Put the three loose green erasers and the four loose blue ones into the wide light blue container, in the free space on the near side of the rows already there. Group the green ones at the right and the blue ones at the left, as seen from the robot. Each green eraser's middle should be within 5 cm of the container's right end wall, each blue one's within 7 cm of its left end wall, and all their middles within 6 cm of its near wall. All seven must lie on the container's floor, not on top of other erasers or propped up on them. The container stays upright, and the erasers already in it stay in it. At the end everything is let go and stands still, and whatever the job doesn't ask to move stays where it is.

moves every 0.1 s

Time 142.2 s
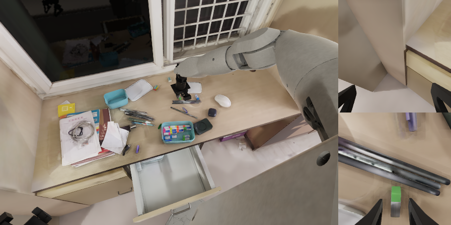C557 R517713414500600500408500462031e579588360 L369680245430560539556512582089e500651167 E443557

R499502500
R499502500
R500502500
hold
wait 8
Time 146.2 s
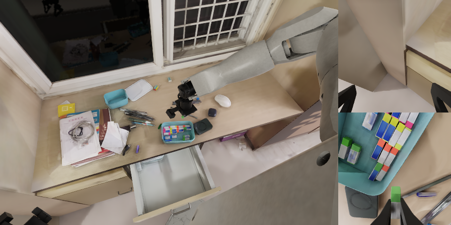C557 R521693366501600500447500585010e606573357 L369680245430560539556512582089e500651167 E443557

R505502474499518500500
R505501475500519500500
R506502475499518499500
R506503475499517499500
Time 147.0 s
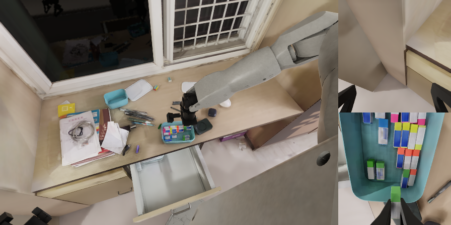C557 R523694352501600502488499599010e610574355 L369680245430560539556512582089e500651167 E443557

R501509490499504500500
R499510495500502500500
R498509497
R498508498499502501500
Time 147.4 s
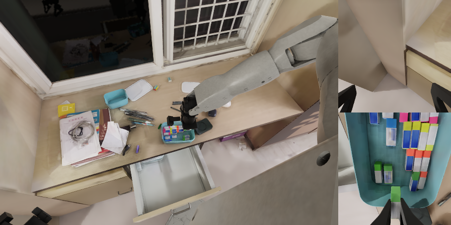C557 R524697348502600500492500600010e609577355 L369680245430560539556512582089e500651167 E443557

R499506499
R499507501
R498508501e493501503
R497506500e494500503
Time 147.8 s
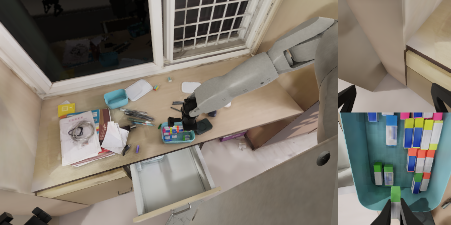C557 R525699348502600500493500600010e609578355 L369680245430560539556512582089e500651167 E443557

R494501502
R490497506
R492497506
R496500503
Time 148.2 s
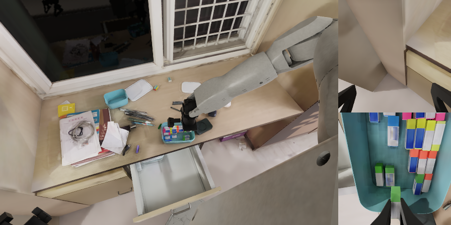C557 R524700347502600499493501600010e608577355 L369680245430560539556512582089e500651167 E443557

R498501502
hold
hold
hold
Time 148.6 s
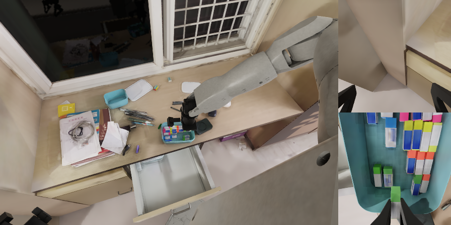C557 R524700348501600500493501600010e607578355 L369680245430560539556512582089e500651167 E443557

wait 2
R500504500
R500507500
R500511501
R500515500
R501517500
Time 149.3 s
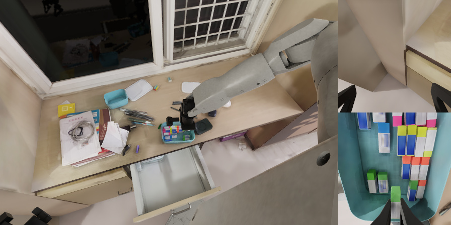C557 R522703350500600500494500600010e606579355 L369680245430560539556512582089e500651167 E443557

R502518499
R503516498
R503514498e493504502
R502512498e492502503
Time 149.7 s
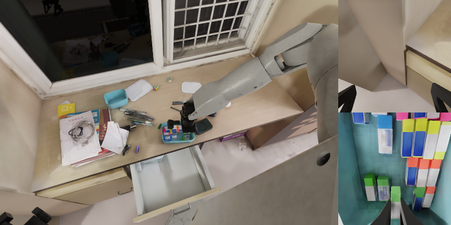C557 R524708349501600500494500600010e605582355 L369680245430560539556512582089e500651167 E443557

R498508502
R491503505
R496506501
R500507499
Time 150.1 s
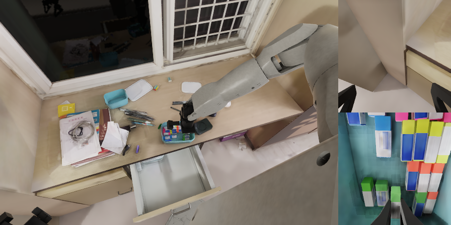C557 R523710349501600499494501600010e603582356 L369680245430560539556512582089e500651167 E443557

R501506500
R501505499
R501504498
R501504495e495499503
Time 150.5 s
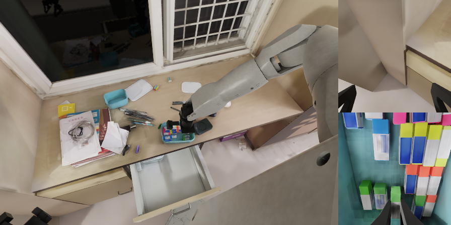C557 R523711350501600499494501600010e602583356 L369680245430560539556512582089e500651167 E443557

R501503494e495498503
R498500496
R493498499
R498500498
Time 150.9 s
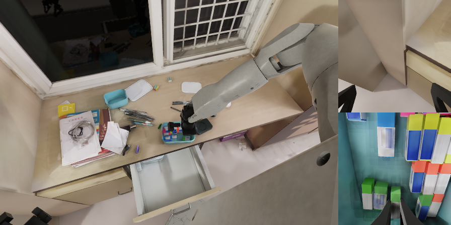C557 R525712348502600500494500600010e601582356 L369680245430560539556512582089e500651167 E443557

R500502498
R500502499
R500502499
R500502498
R501502499
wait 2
R500501500501500500506
R500501500501500500506
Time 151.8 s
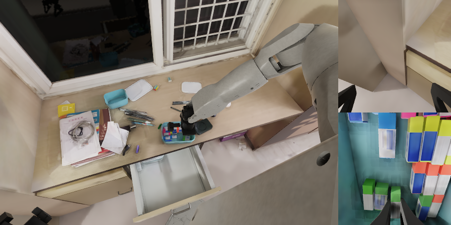C557 R524712348501600500494500600013e601582356 L369680245430560539556512582089e500651167 E443557

hold
hold
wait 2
R500500500
R499499500
